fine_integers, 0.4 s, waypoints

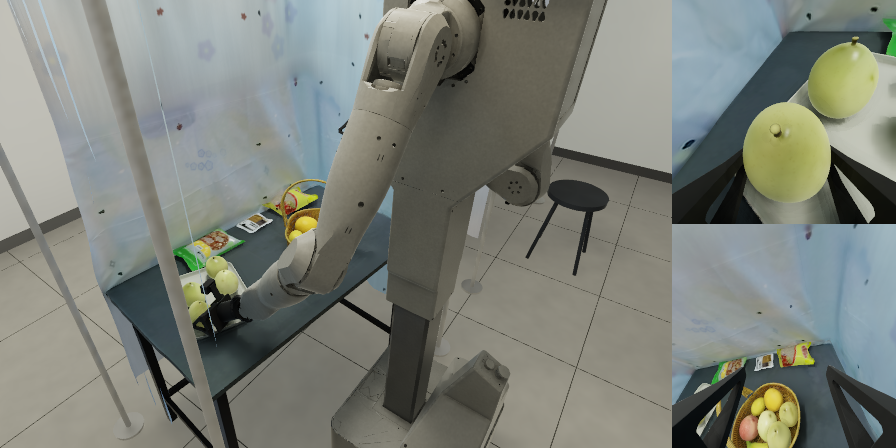R 446 -255 407, 94 -3 -34, -14 -94 -31, 89. L 492 442 35, 81 30 -50, 27 -95 -14, 73. Base. Camera -370 951 1003, 49 -67 -56, -81 -59 0
44560,-25507,40674,-24039,4368,-16858,8919,49181,44194,3512,-25092,-2401,-14059,7315,0,0,0

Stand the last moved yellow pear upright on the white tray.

44557,-25525,40671,-24045,4367,-16861,8919,49546,44033,3777,-25038,-2346,-14191,6556,0,0,0
